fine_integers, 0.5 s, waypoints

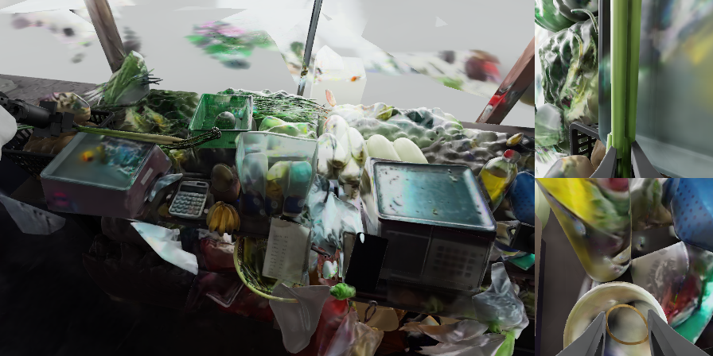R 650 -541 63, 78 -14 -61, -17 -98 0, 32. L 707 768 193, 61 -22 -76, -78 1 -62, 10. Base. Head 10 47. Camera 145 70 685, 68 11 -73, 17 -98 1
64997,-54071,6300,27478,-2412,13421,3187,70698,76771,19339,-18139,19761,-8674,985,0,0,0,1737,8173

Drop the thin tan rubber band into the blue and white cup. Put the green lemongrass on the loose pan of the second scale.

64983,-54159,6223,27479,-2413,13420,2468,70557,76836,19142,-18160,19788,-8603,3172,-2,-1,-6,1737,8171
